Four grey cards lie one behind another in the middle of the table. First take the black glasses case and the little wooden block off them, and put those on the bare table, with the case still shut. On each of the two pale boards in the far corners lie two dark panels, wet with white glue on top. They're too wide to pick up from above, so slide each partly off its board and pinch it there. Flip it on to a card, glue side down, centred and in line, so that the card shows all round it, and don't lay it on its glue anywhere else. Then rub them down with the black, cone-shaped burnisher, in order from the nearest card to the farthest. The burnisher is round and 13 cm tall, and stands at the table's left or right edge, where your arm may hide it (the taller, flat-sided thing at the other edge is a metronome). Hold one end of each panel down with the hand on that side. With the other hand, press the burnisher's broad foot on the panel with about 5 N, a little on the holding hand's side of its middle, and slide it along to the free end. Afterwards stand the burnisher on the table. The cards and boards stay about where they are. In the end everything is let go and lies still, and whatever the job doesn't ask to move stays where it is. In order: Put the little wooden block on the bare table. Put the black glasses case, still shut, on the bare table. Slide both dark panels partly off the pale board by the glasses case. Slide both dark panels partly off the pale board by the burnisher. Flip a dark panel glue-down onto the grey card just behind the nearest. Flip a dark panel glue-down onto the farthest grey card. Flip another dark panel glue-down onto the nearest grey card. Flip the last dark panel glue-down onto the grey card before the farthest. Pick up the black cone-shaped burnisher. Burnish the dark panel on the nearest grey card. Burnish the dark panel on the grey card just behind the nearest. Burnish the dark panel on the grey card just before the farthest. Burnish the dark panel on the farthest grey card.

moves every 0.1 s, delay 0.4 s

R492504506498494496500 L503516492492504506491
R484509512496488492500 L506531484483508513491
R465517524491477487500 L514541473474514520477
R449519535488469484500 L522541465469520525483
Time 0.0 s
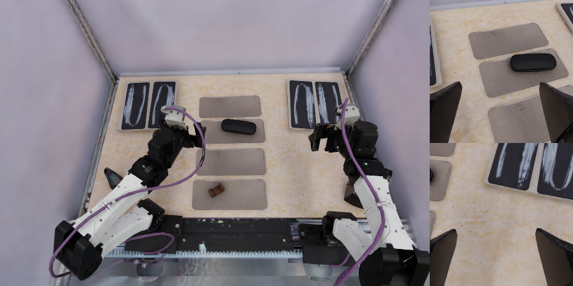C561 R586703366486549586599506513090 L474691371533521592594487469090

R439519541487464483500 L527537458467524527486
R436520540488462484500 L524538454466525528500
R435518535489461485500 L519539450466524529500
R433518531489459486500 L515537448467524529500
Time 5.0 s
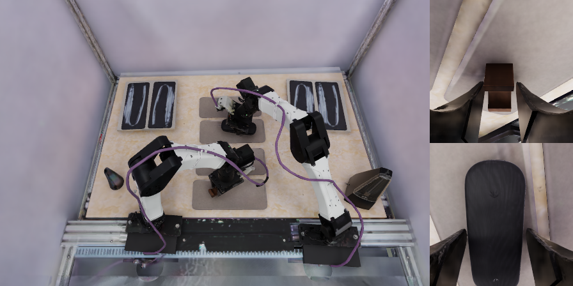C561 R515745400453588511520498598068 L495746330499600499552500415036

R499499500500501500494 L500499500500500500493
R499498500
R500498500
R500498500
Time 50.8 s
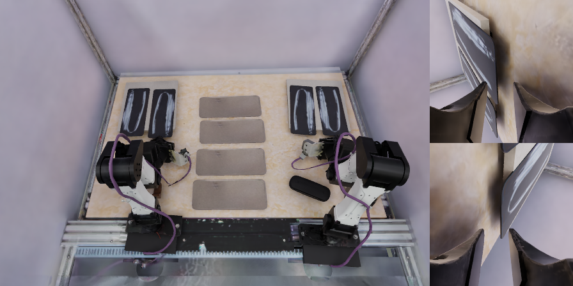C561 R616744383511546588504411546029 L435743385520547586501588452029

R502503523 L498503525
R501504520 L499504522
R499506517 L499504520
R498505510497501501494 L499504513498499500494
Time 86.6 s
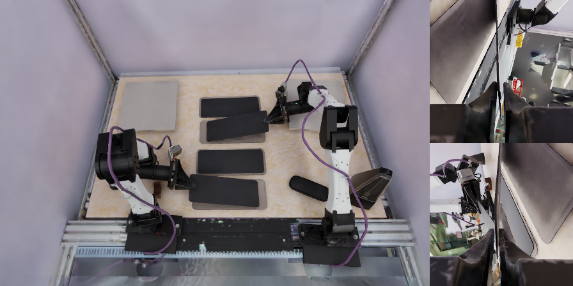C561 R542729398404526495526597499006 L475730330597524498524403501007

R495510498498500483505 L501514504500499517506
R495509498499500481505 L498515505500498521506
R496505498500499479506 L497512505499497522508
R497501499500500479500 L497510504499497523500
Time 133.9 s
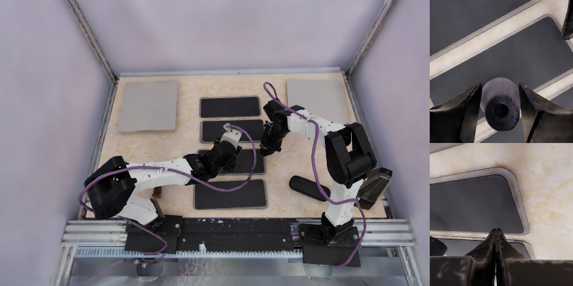C561 R536740364475597503591525466000 L509724360538558572588501452042

R496508497 L509500502502503496490
R497508496 L507498501501503497490
R497508495497500502500 L505499500501503498490
R498508495497500501500 L505500500501503498490
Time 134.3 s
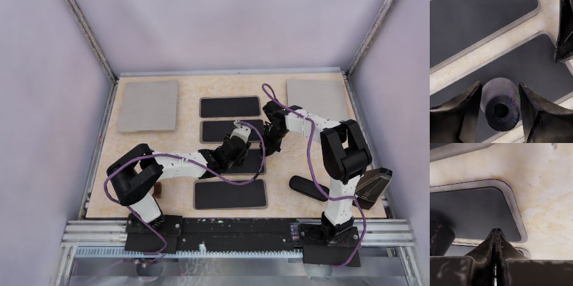C561 R536743364475597501591524467000 L516730366539558572587501451042

R499507495 L505500500501503498490
R500505496 L504501500500503498490
R500502497 L502502499
L499504499
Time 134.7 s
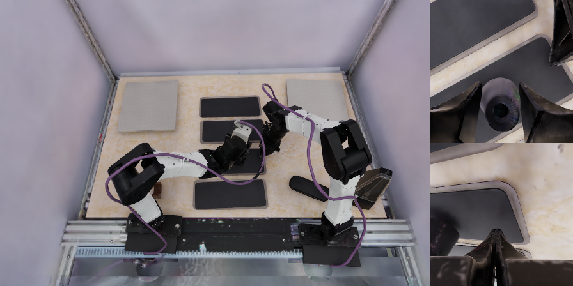C561 R535743364473596501591525467000 L516730366540557572587501451042

L498504499
L497504499
L497503499
L498502500
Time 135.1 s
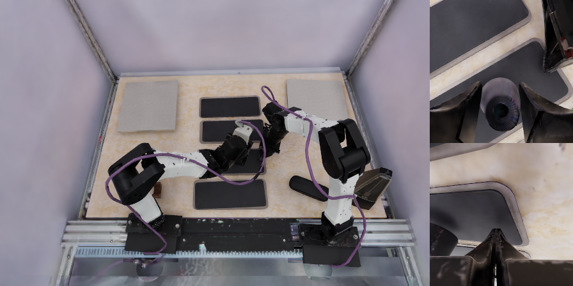C561 R536745363473596499591525467000 L518729366543555571586499449042

hold
hold
hold
R500505500 L500503500
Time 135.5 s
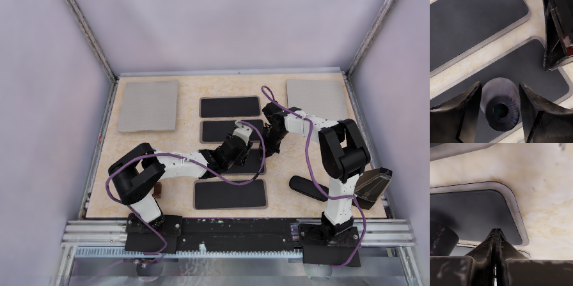C561 R536745363473596499591525467000 L518730366543556571586499449042

R500509500 L500507500
R506517496498500496500 L497514499500500502490
R512523492496500493500 L494519497499500503490
R518526488495499489500 L489523494497500507490
R523526486495499487500 L484525492495500510490
R525528484494499486500 L479528490494500512490
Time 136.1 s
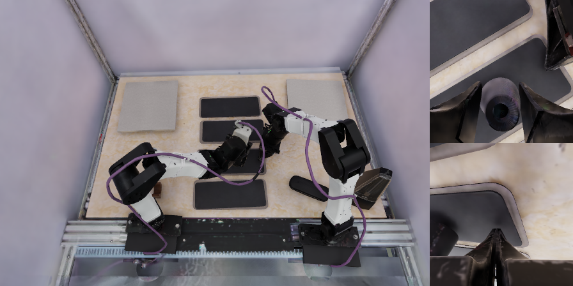C561 R536746363473596498591525467000 L517732366543557570586499449042

R528529483493499484500 L474532489493500514490
R530530482493499483500 L469533489493499515490
R532532481493499482500 L464534488493499516490
R532532480492499482500 L459534488492499516490
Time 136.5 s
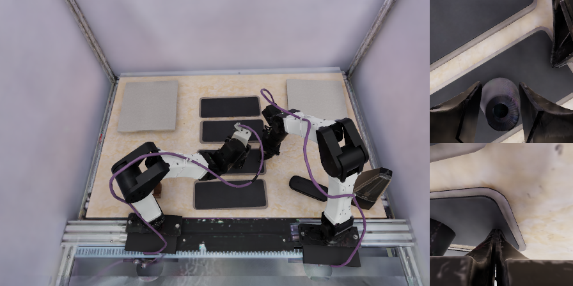C561 R536747362474597497591524467000 L516734365542558570586500448042

R533532480492499482500 L455535488492498517490
R533532480492499482500 L451535488492498518490
R534533479492499481500 L448535488492498519490
R534533479492499481500 L444535488492497520490
R535533479492498481500 L443535487491497520490
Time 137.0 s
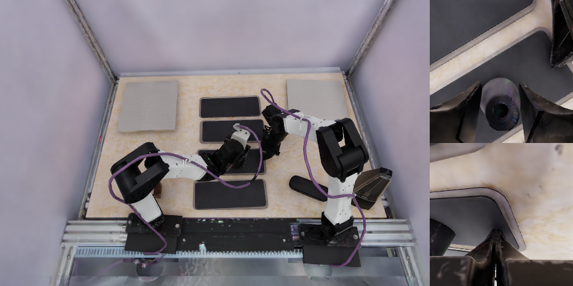C561 R536747362474597497591524467000 L516734365544556570585498448042

R535533479492498481500 L444535486491497520490
R535533479492498481500 L445535484491497520490
R536534479492498480500 L447535483490498520490
R536534478492498480500 L447535482490498519490
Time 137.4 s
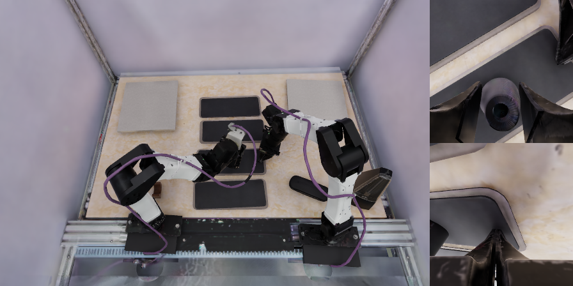C561 R536747362474597497591524467000 L512734366545555570585497448042

R537534478491498480500 L448535482490498519490
R537535477491498480500 L448535481490498519490
R537535477491498480500 L450534481489499518490
R538535477491498479500 L451534481489499518490
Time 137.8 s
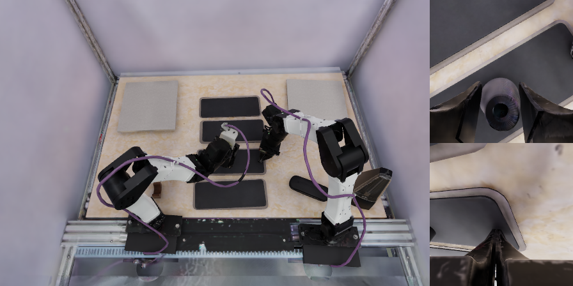C561 R536747362474597497591524467000 L506734366544555571586498449042

R538536476491498479500 L452534480489499517490
R539536476491498479500 L453534479489499517490
R539536475491498479500 L454534479489499516490
R540537475490498478500 L455534479488499516490
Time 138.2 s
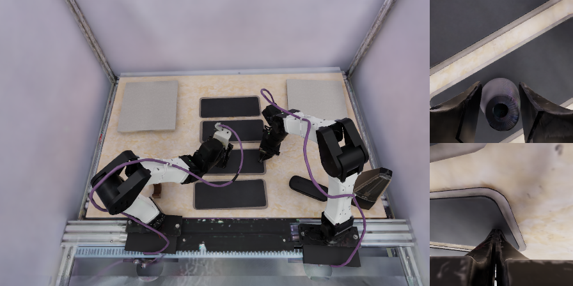C561 R536747362474597497591524467000 L500734367542555572586499449042

R540537475490498478500 L455534479488499516490
R541538474490498478500 L456534478488499515490
R541538474490498478500 L456533478488499515490
R542538473490498477500 L457534477487500515490
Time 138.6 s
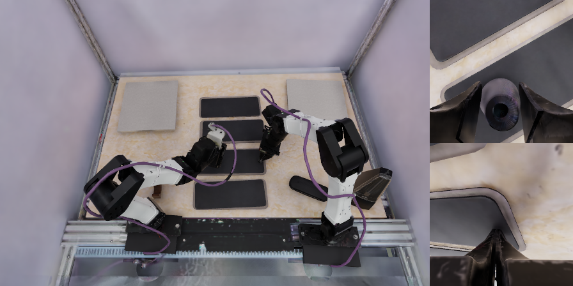C561 R536747362474597497591524467000 L494734367542555572587500450042

R542538473490498477500 L458533477487500515490
R543539473489498477500 L459534476487500514490
R543539472489498477500 L459533476487500514490
R544540472489498476500 L460533476487500513490
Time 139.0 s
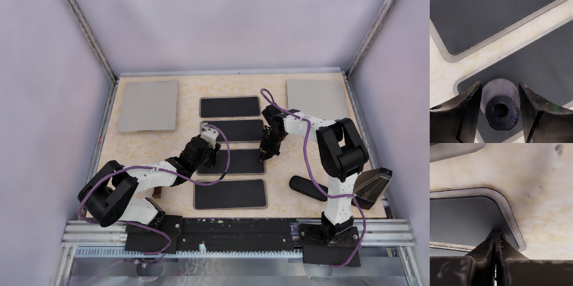C561 R536747362474597497591524467000 L489734367541555572587500451042

R541538474490498478500 L465531477488500512490
R538536476491498479500 L469529478489500511490
R533533479492498482500 L480520483492501508490
R528530482493499484500 L490511489495502505490
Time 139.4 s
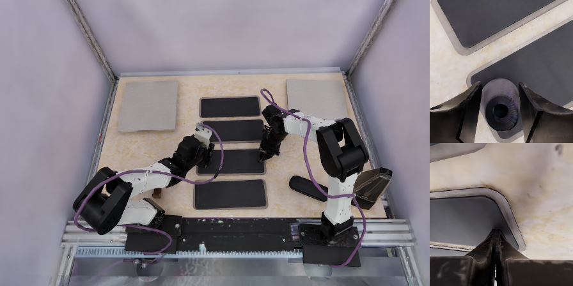C561 R536747362474597497591524467000 L483734367541556572587500451042

R522524487495499487500 L497502493497502502490
R515518492497499491500 L503492497500502499490
R508511497499500495500 L503483497
R500503502501500500500 L504475498
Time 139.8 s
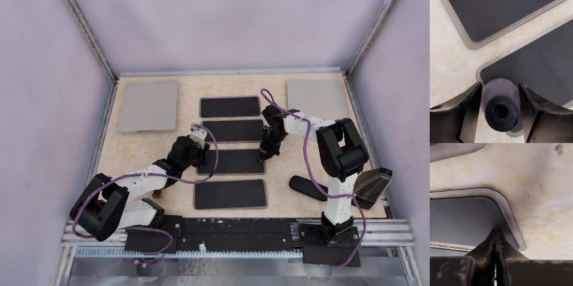C561 R536747362474597497591524467000 L480734367541556572587500451042

R499495503502500500500 L508469499
R497488504502500501500 L512466502
R498484504 L513474500
R498480504 L512482498
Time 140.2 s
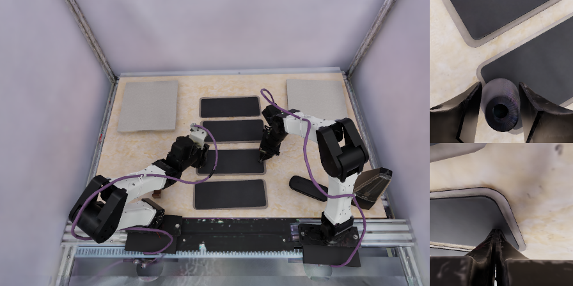C561 R536747362474597497591524467000 L479733366540557571587500450042

R498481505 L508487498
R497481506503500501500 L505489500
R497482507504500501500 L504489501
R497483507504500502500 L504489502
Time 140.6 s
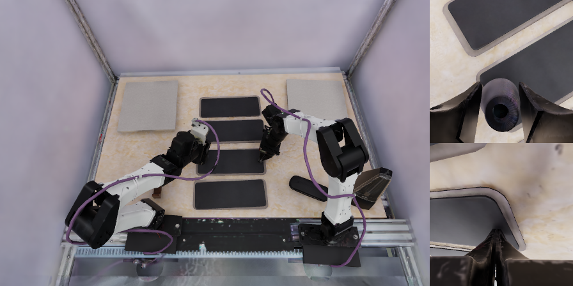C561 R536747362474597497591523466000 L482726366542556571586500449042

R497483508504500502500 L504488502
R496483508504500502500 L505488502
R497485507504500502500 L504489502
R498490505 L502493501
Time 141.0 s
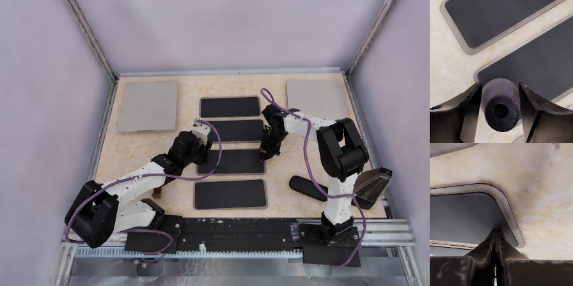C561 R536747362475597496591522466000 L482726366542557570586501449042

R500497500 L500496500
L500498500
R500503499
R500503499
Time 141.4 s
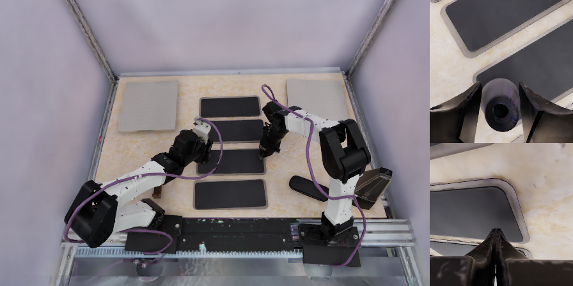C561 R535743364473596499591525467000 L484724366542557571586500449042

R500502500
R500502499
R500502499
R500502499
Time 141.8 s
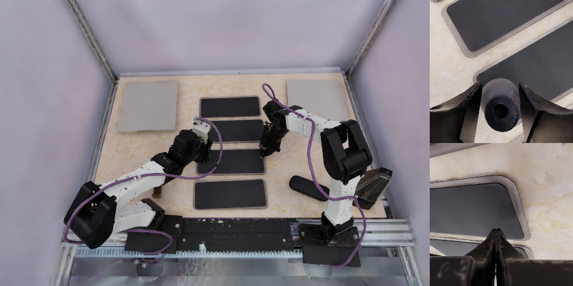C561 R535742364473596500591526467000 L484724366542556571586500450042

R500502499
R500502499
R503498504498499498500 L509496511501500499490
R506493508496498497500 L518494521502500498490
R509490533498498497500 L535495539
R513492554499499497500 L547500550500500500490
R516499573502500498500 L555502558
R517504581503501498500 L557501561500499500490
R514513567503500499500 L557497562
R510519553503500499500 L557496562502498498490
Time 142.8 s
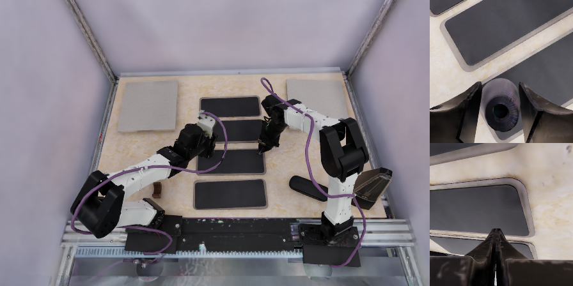C561 R534737373473596500591525468000 L492722375542557571586500449042

R509523524 L546508548
R506522507498498498500 L534522533500499500490
R505516499498498498500 L517535513497499502490
R505510500 L507536503497500502490
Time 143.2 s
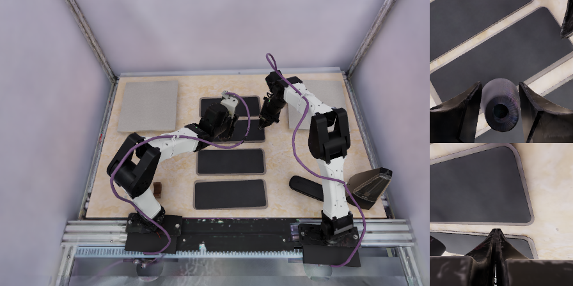C561 R538739399472596508589529466000 L512720396543555572586500449042

R505509500 L503523500
R505508501 L501511501
R505508501 L500509500
R505508501 L499511499
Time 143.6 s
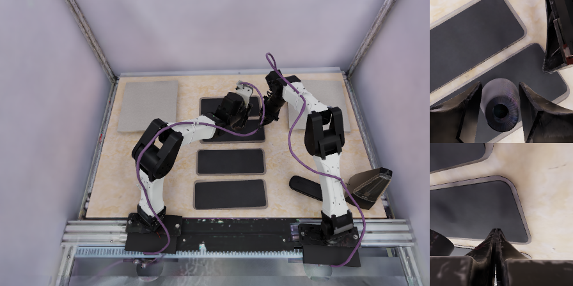C561 R538742401473596506590528466000 L520725404543555571586500449042

R505508501 L498512499
R504505501 L498513498
R502502501 L498513498
L497513497
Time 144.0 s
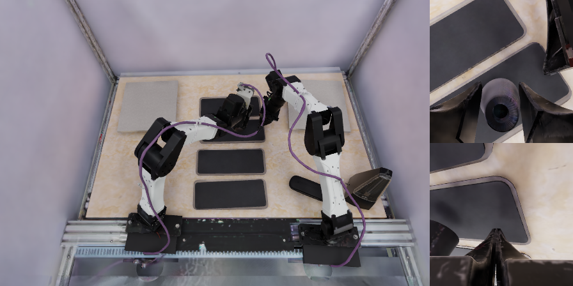C561 R538743401473596506590528466000 L521727404543555572586500449042

L497510497
L498504499
hold
hold
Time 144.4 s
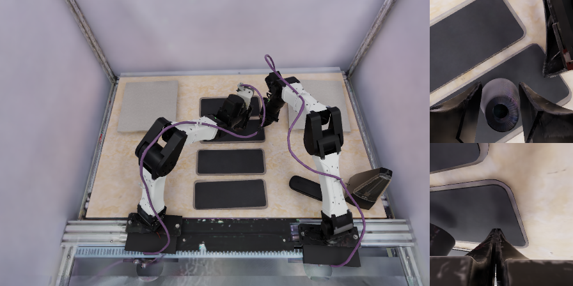C561 R538744400473596505591527467000 L521729404543555572586499449042

hold
R501505501 L501502501
R503510501 L501506501
R508520496498500497500 L499514499499499502490
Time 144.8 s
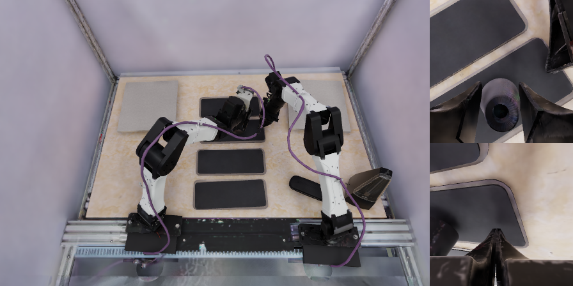C561 R538744400473596505591527467000 L521730404543556571586500449042

R513529489494500494500 L497521496497499503490
R517534484492500491500 L490531490494499507490
R518537481490500489500 L485537485491499510490
R520537480490500489500 L481535485490499510490
R522539479489500487500 L476540483489499512490
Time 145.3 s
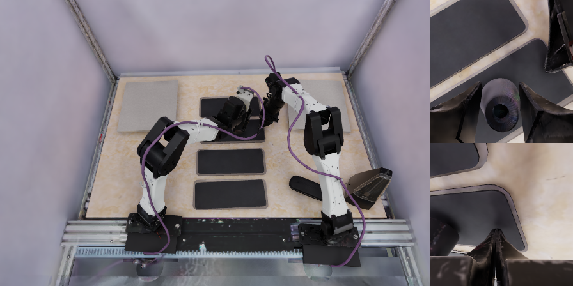C561 R539747400474596505591526467000 L521732404542557571586500449042

R524541478489500487500 L471541483489499513490
R526542477488500486500 L468541482489499514490
R526543477488499486500 L463542482488498514490
R527543477488499485500 L459542481487498515490
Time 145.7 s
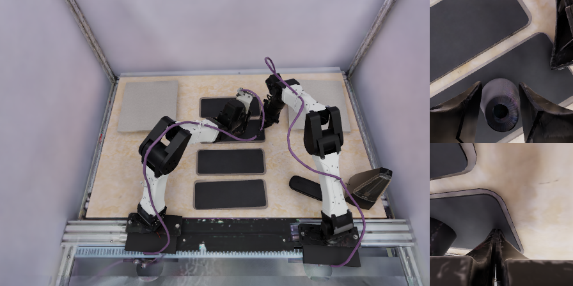C561 R539747400474597505591526467000 L520734403541557571586500449042

R527544476488499485500 L455542481487498515490
R527544476488499485500 L450542481486498515490
R528545475488499485500 L447541482486498516490
R528545475487499485500 L443542482486497517490
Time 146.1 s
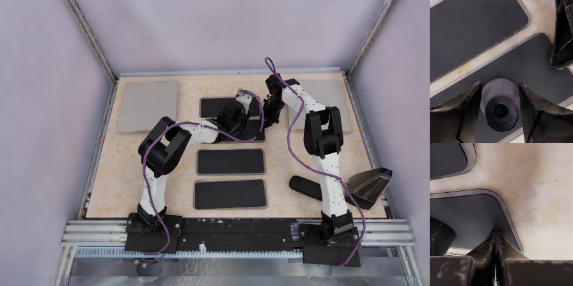C561 R539747400474597505591526467000 L520734403542556571586500449042

R528546475487499484500 L440542482486496518490
R529546474487499484500 L440542481486496518490
R529546474487499484500 L440542481486496519490
R530547473487499484500 L440542480486496519490
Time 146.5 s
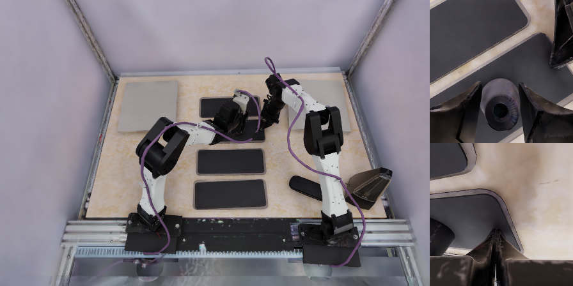C561 R539747400474597505591526467000 L519734403545554571585497448042

R530548473486499484500 L441542480486496519490
R530548473486499483500 L441541480485496518490
R531548472486499483500 L441542479485496518490
R531549472486499483500 L442541479485496518490
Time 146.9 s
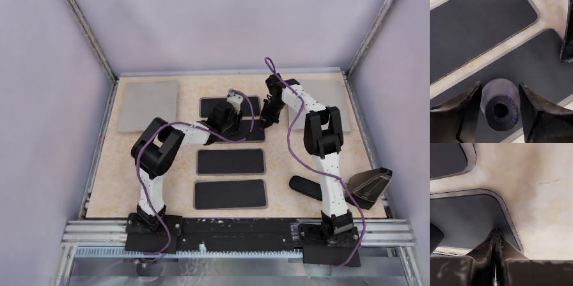C561 R539747400474597505591526467000 L513733403546553571585496448042

R532550471486499483500 L442541478485496518490
R532550471486499483500 L443541478485496518490
R532551471485499483500 L444540478485496517490
R533551471485499482500 L444540478485496517490
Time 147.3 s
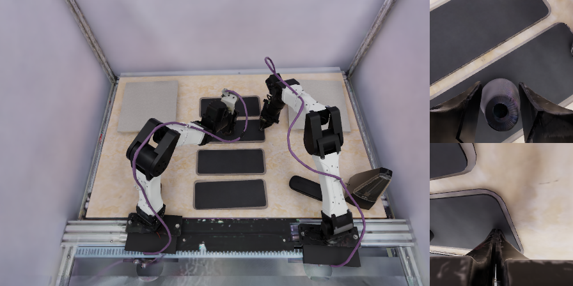C561 R539747400474597505591526467000 L507733403545553571585496448042

R533552470485499482500 L445540477485496517490
R534552469485499482500 L446539477485496516490
R534553469485499482500 L446539476485496516490
R534553469484499482500 L446539476485496516490
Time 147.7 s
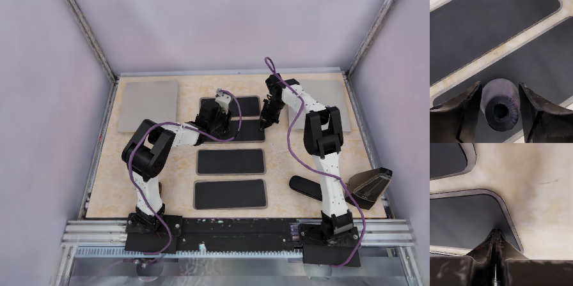C561 R539747400474597505591526467000 L502733404545553572586497449042

R535553469484499481500 L447539476485497515490
R535554468484499481500 L448539476485497515490
R536555467484499481500 L449538475485497515490
R536555467484499481500 L450538475485497514490
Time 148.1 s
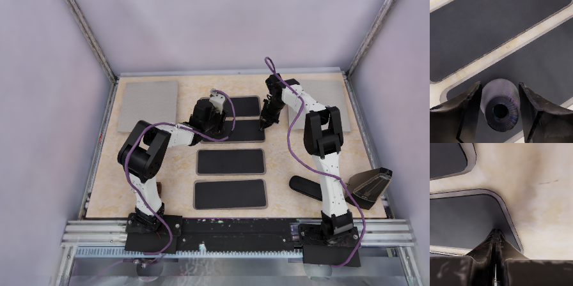C561 R539747400474597505591526467000 L496733404544553572586497449042

R534553469485499482500 L453536477485497514490
R531549472486499483500 L458533478486497513490
R527545475487499485500 L469523483490498510490
R523542478489499487500 L477514488493499507490
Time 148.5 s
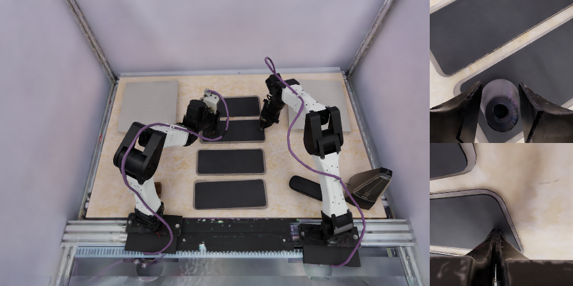C561 R539747400474597505591526467000 L491733404544553572586497449042

R518534482491499490500 L484504491496499505490
R513526487494500493500 L490494495498500503490
R506515494497500496500 L492485495499500503490
R500504499500500500500 L493476496
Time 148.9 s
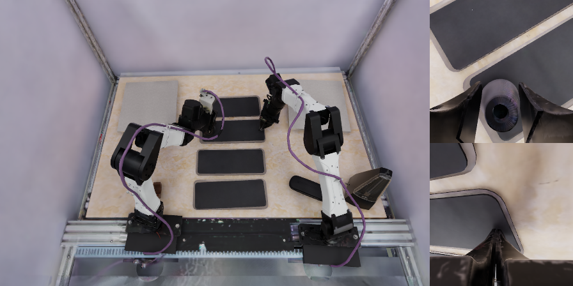C561 R539747400474597505591526467000 L488733404544554572586498449042

R499496501 L497470497
R498488502501500501500 L503465500
R498484502 L507466503
R499481501 L508471502
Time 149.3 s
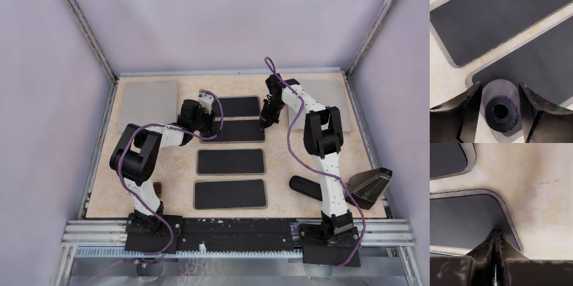C561 R539747400474597505591526467000 L486733403543556571586498449042

R499483500 L507478500
R500487499 L504482499
R500489499 L502482501
R500490499 L502481502
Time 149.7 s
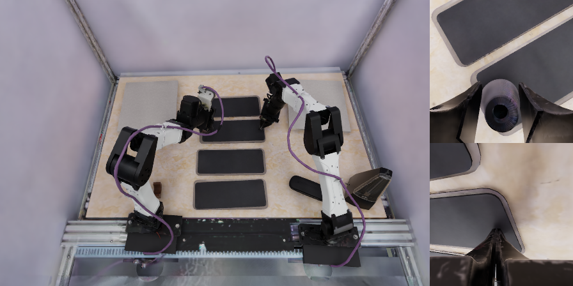C561 R539746401474596505591526467000 L486728403542557571587499450042

R500490499 L502480502
R499491500 L502480502503501499490
R499492500 L502481502503501499490
R499492500 L502486502
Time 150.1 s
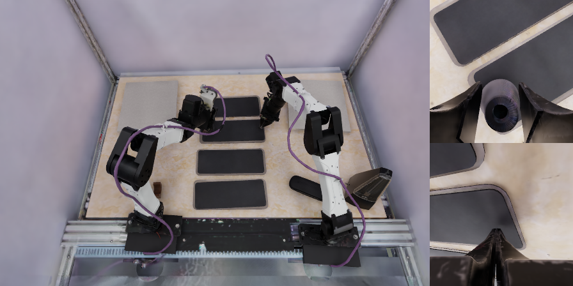C561 R539745401474596505591526467000 L487728403541558570587499450042

R500494500 L502495500
R500495500 L501503499
R500495501 L500505498
R500495501 L500504499
